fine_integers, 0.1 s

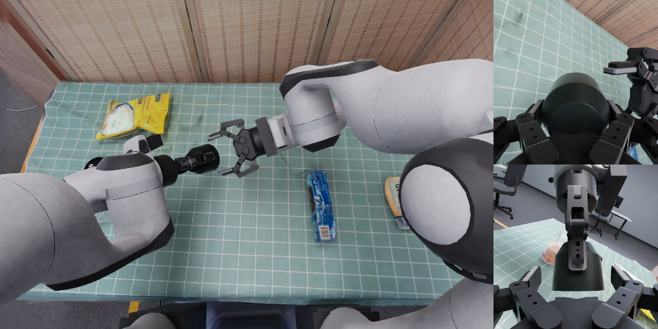R 445 72 168, -21 95 -23, 87 29 39, 85. L 440 116 151, 48 -58 -65, -4 -76 65, 70. Camera 130 -15 850, 39 1 -92, -3 -100 -2
44464,7179,16765,-9002,-17738,-12214,8498,43959,11575,15132,23572,1798,6276,7042

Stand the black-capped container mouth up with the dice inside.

44267,9407,15671,-9085,-17889,-12230,8500,43958,11572,15132,23571,1798,6275,3040
